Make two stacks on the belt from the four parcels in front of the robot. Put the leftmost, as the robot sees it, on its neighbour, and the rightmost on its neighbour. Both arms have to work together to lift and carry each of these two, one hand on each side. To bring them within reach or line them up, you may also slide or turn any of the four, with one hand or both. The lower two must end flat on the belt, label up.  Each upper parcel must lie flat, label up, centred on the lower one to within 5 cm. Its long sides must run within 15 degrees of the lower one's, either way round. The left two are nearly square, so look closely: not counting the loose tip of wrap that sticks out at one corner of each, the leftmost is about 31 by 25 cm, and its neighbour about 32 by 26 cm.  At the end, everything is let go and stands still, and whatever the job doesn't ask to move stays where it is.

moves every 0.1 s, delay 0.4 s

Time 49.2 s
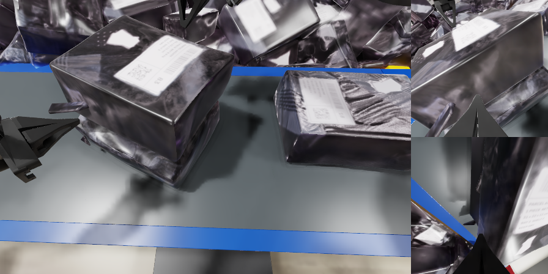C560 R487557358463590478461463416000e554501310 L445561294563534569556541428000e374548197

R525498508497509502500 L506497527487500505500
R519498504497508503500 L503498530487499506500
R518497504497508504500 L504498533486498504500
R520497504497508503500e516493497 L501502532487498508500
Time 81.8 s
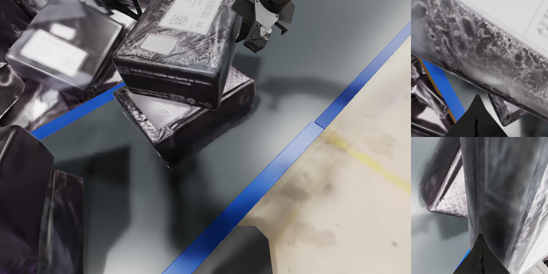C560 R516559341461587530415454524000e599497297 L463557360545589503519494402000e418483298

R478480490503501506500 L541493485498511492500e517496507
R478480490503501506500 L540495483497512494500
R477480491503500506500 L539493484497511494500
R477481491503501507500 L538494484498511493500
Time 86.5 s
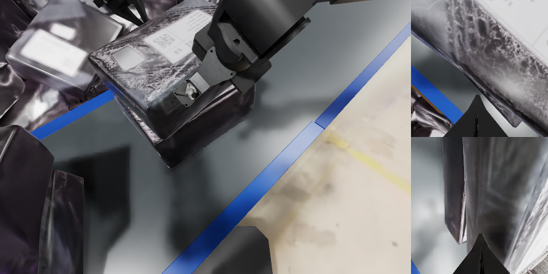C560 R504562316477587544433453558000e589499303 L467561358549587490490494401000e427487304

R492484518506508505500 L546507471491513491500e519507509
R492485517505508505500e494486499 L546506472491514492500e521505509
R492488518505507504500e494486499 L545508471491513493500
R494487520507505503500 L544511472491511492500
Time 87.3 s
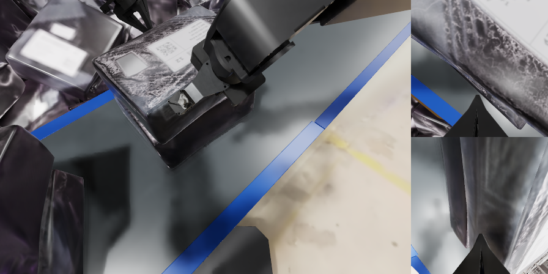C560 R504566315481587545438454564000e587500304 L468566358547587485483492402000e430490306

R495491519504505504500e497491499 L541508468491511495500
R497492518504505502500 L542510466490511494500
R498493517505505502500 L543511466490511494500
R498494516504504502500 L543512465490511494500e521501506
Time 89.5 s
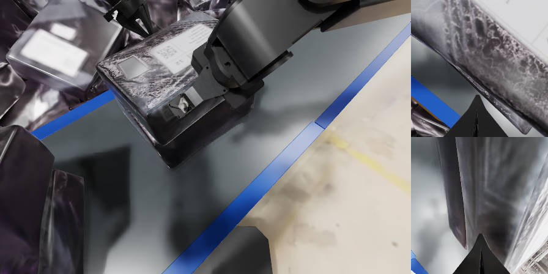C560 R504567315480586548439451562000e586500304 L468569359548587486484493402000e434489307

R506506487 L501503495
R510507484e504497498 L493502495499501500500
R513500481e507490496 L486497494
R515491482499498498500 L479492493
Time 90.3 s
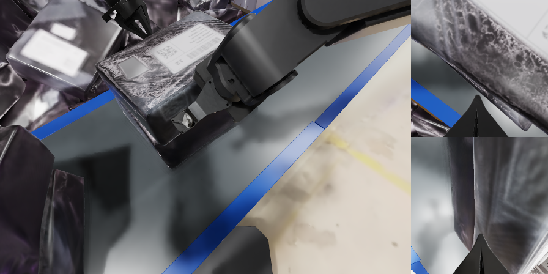C560 R505570310479587545438452562000e586499304 L465569357547587484480493402000e435487306

R507450495501499500540 L486465486499500499540
R507450498502500501540 L486463489500499498540
R506458500502501501540 L491469491500499498540e498479487
R505468501501502501540e507472480 L494477494500500499540e503483490
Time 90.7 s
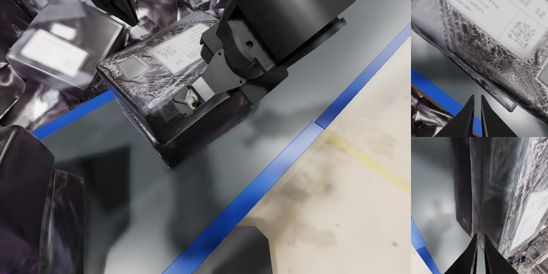C560 R507555307480587544438454563018e590487299 L460555355548586485480494402018e431479302

R505483503501502501528e505482486 L494492494499501502527
R506491503502502500514 L503499497499501499513
R506499502 L503502497
R505499501 L502503497
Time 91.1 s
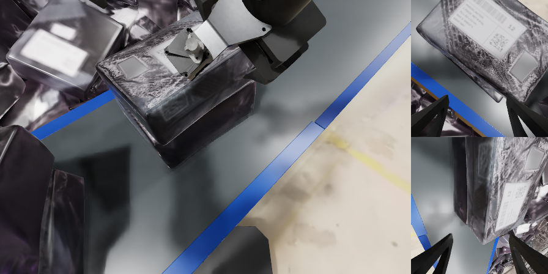C560 R508538304478587544436453561086e592475292 L454541352549586486481494402087e428471296

R505499501 L502503497
R505500501 L503502497
R504500501 L502502498
R503499500 L501502499
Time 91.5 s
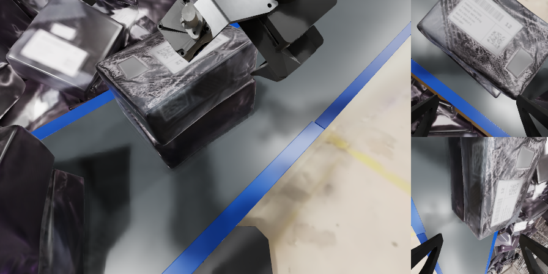C560 R508536305478586546437452561098e592472289 L454540352549586485481494402099e429469295

hold
hold
hold
hold
hold
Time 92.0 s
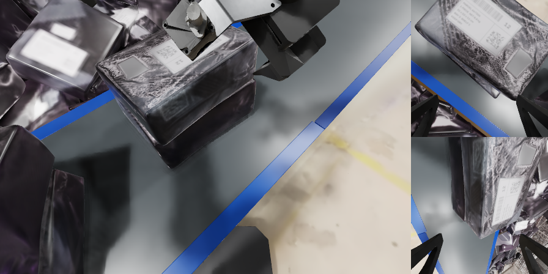C560 R509536305479586546437452561098e593472289 L454541351549586485481493402099e429469296

hold
hold
hold
hold
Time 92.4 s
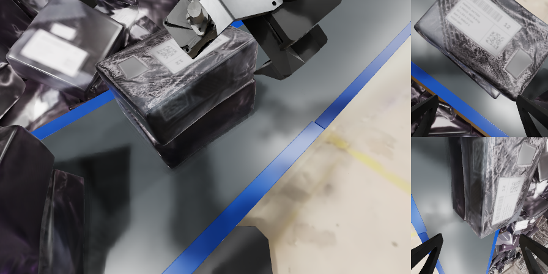C560 R509536305479586546437452561098e593471289 L455541351549586484480493402099e429470296

hold
hold
hold
hold
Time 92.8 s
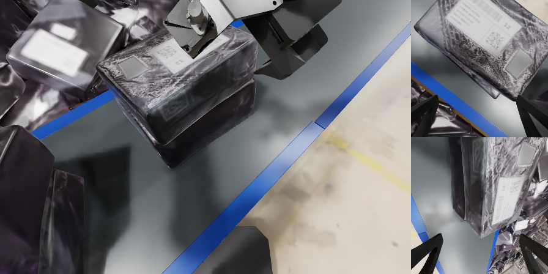C560 R509536305479586546437452561098e593471289 L455541351549586484480493402099e429470296

hold
hold
hold
hold
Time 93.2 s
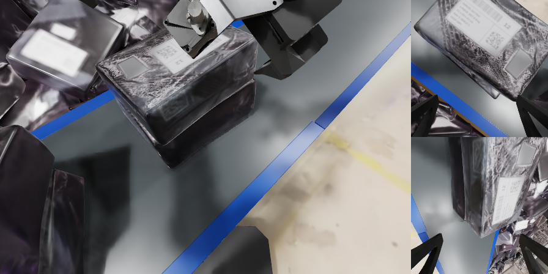C560 R509536305479586546437452561098e593471289 L455541351549586484480493402099e429470296

done
